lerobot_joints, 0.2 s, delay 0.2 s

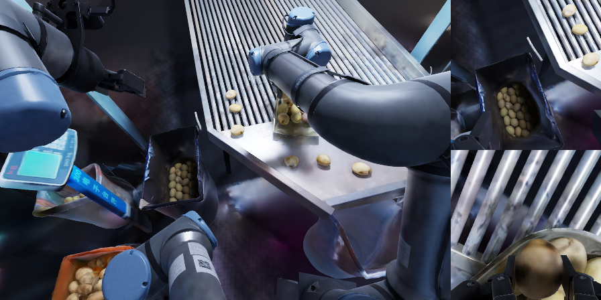R joints -67 -130 -72 -68 91 -25, 729 -91 89, -1 0 -100, 73 -68 -1, 41. L joints -45 -53 -111 -85 70 41, 370 306 418, 46 -2 -89, -1 -100 2, 88. Camera 67 -1 755, 47 14 -87, 16 -98 -7
{"right_j1.pos": -67.4, "right_j2.pos": -130.0, "right_j3.pos": -72.1, "right_j4.pos": -68.2, "right_j5.pos": 90.6, "right_j6.pos": -25.3, "right_grip.pos": 47, "left_j1.pos": -45.0, "left_j2.pos": -53.5, "left_j3.pos": -111.5, "left_j4.pos": -85.4, "left_j5.pos": 70.3, "left_j6.pos": 40.6, "left_grip.pos": 100}

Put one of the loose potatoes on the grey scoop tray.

{"right_j1.pos": -67.4, "right_j2.pos": -130.3, "right_j3.pos": -72.7, "right_j4.pos": -67.4, "right_j5.pos": 90.5, "right_j6.pos": -25.3, "right_grip.pos": 1, "left_j1.pos": -45.0, "left_j2.pos": -53.5, "left_j3.pos": -111.5, "left_j4.pos": -85.4, "left_j5.pos": 70.3, "left_j6.pos": 40.6, "left_grip.pos": 100}
